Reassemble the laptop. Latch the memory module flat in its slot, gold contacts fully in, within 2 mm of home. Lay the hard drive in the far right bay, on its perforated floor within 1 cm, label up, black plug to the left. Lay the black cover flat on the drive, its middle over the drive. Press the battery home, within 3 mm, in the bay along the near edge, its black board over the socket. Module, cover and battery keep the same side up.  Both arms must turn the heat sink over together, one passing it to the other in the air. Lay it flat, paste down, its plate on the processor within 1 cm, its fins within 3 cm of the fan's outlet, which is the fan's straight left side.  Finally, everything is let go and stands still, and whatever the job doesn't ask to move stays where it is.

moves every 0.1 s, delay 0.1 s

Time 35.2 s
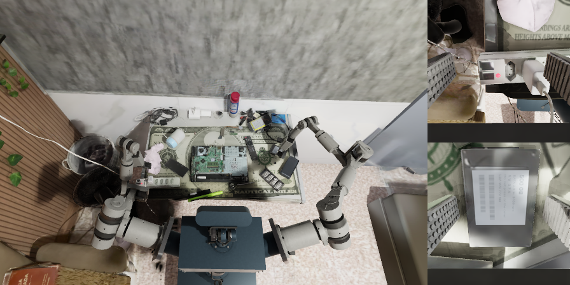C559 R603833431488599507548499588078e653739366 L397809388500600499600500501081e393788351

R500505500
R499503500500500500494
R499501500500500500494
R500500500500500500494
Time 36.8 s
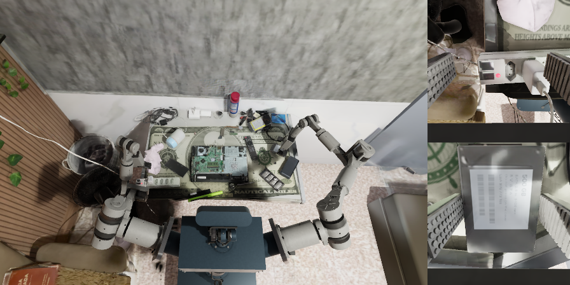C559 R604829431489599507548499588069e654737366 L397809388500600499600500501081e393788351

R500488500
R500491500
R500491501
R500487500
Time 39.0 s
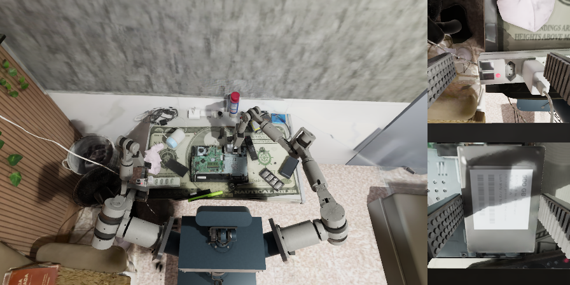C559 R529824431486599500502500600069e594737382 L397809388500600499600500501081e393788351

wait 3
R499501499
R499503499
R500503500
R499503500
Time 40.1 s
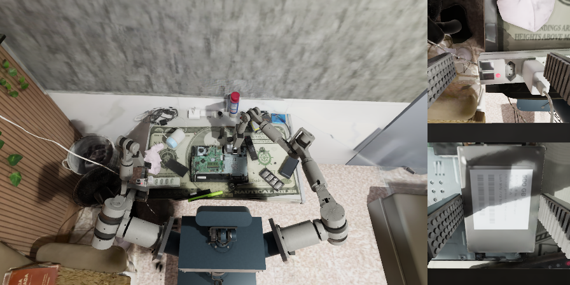C559 R529825431487599500502500600069e593737381 L397809388500600499600500501081e393788351

R499502500
R500503500
R500502499
R500502500
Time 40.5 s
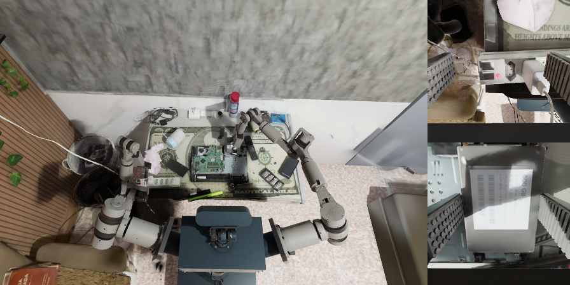C559 R529826431487599500502500600069e593738381 L397809388500600499600500501081e393788351

R500503500
R500502500
R500502500
R500502500
hold
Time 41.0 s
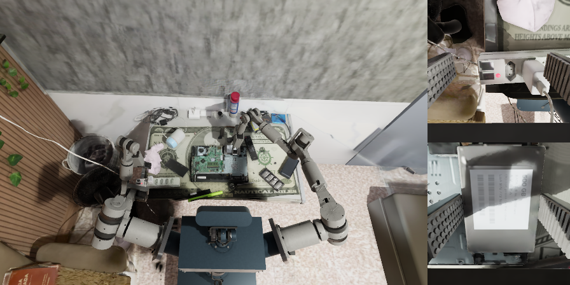C559 R529827431486599500502500600069e593738381 L397809388500600499600500501081e393788351

hold
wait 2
R501506500500501500490
R501511501
R501509500
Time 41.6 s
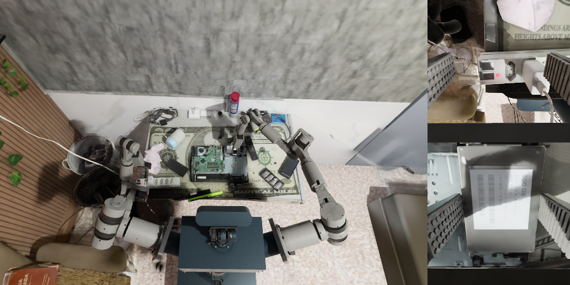C559 R529829432487599500503500600069e593739381 L397809388500600499600500501081e393788351

R500505499
R500504500
R500502500500500500514
R500501500500500500511
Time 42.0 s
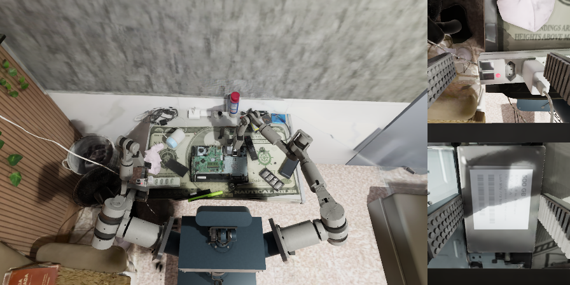C559 R529831431487599500503500600070e592740381 L397809388500600499600500501081e393788351

R500500500500500500510
R500500500500500500505
hold
hold
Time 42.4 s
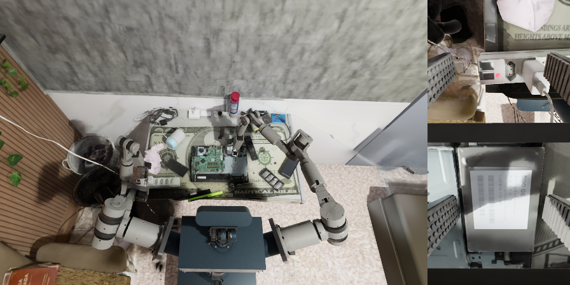C559 R529831431486599500503500600078e592740381 L397809388500600499600500501081e393788351

hold
R500495500
R500489501
R500489501
R500490500
R500489500500500500479
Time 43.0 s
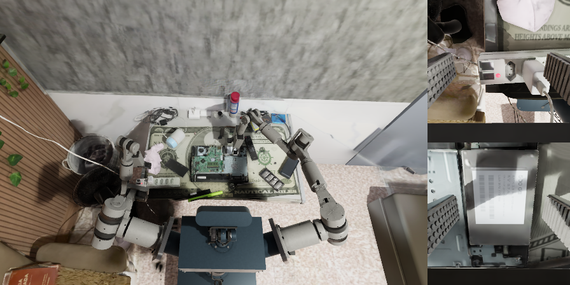C559 R530828432487599500502500600078e593739381 L397809388500600499600500501081e393788351

R499487501500500500479
R499492501500500500484
R500492501501500500480
R500488500500500500483
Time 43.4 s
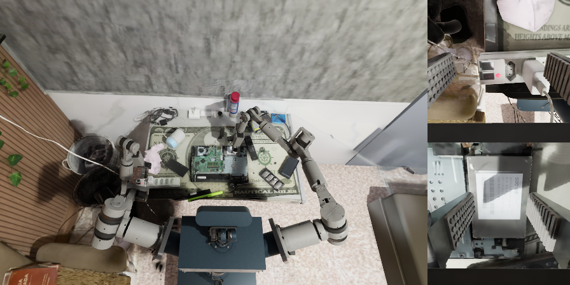C559 R529824432487599501502500600051e593736382 L397809388500600499600500501081e393788351

R500492500500500500486
R499497500
hold
hold
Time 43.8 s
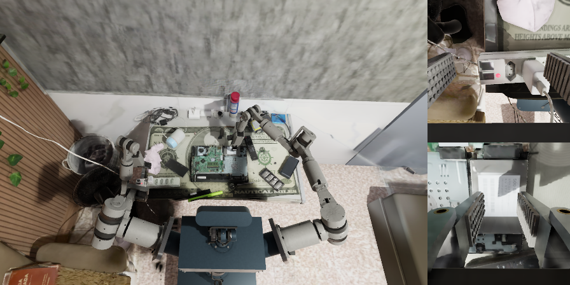C559 R529821432487599501502499600033e594735382 L397809388500600499600500501081e393788351

hold
R500500499499499501500e503502500
R500499496498496504500e509506500
R501498492497493508500e517512499
R503495490496490511500e523517497
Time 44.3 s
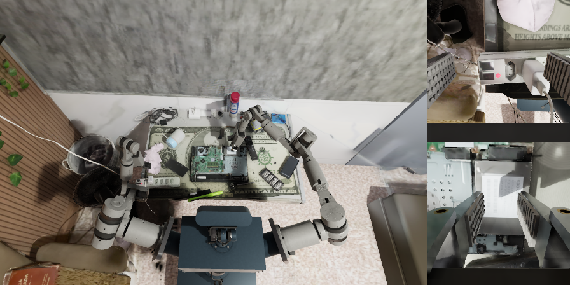C559 R529820430483598499498501600033e597737382 L397809388500600499600500501081e393788351

R506491491497488513500e527520496
R511487494499487515500e532522494
R518484497501486517500e536523491
R524480500504485518500e538523488
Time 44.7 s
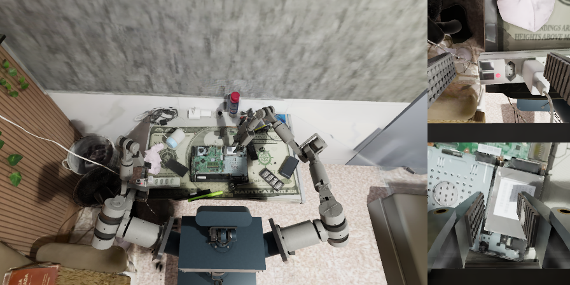C559 R532815427463593491477501597033e609745379 L397809388500600499600500501081e393788351

R531478504507486517500e538522486
R536477506510487515500e538520485
R540477506513488513500e537517483
R541478505514489511500e535514483
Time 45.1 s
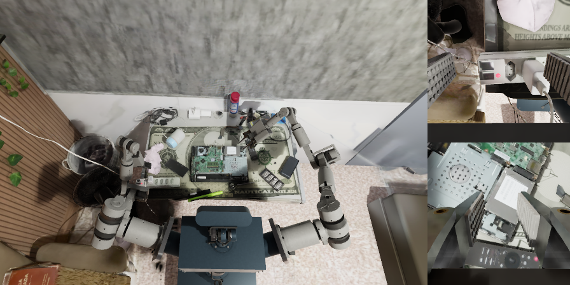C559 R545805428444583492457480588033e625754373 L397809388500600499600500501081e393788351

R539481504513490509500e530511484
R534485503511492506500e524508487
R525489502509495504500e518506490
R515493501506497502500e511504493
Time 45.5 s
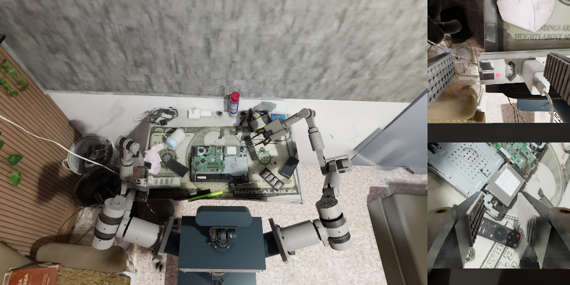C559 R560796429435576499449458575033e636759367 L397809388500600499600500501081e393788351

R507498500e504501497
hold
hold
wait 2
L502500502e501499501
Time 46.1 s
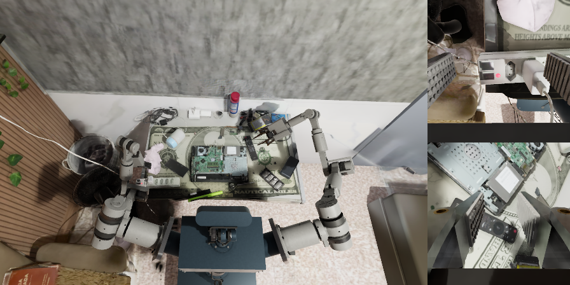C559 R562796429435576499448456573033e638759366 L397809388500600499600500501081e393788351

L509501510501500501500e503498503
L518502520503500501500e506497506
L528503528504501502500e509495508
L538504535505501503500e512493511
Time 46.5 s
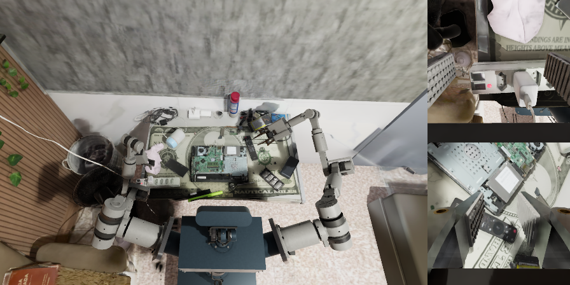C559 R562796429435576499448456573033e638759366 L402810394499600502600501502081e395787353

L546505540507501503500e515492513
L554507542508501503500e518490514
L561509543509501503500e520488515
L565510543510501503500e522487516
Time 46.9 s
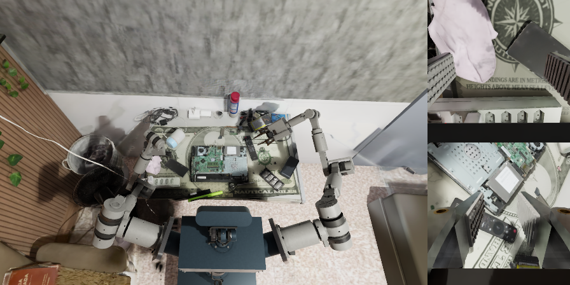C559 R562796429435576499448456573033e638759366 L425813411496599514600504501081e402783358

L568512542512501503500e524485516
L570513540513501503500e525484515
L569514538514502503500e527483514
L567513537515502502500e528482513
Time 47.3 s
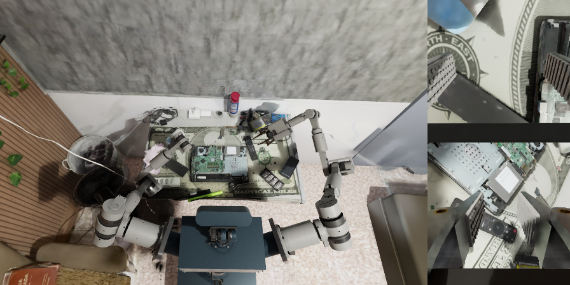C559 R562796429435576499448456573033e638759366 L456819429493594532600506502081e412777365

L564512535516502501500e528482512
L559510535516503501500e527482510
L553508534516503500500e527482508
L548503533516504499500e525483506
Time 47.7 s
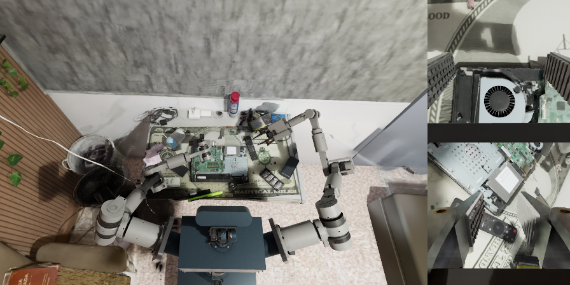C559 R562796429435576499448456573033e638759366 L484824444495584554600505501081e424769369

L543500532515505499500e524483505
L538496531515504498500e523484504
L534492528514504498500e521486502
L529490525512505499500e518488501
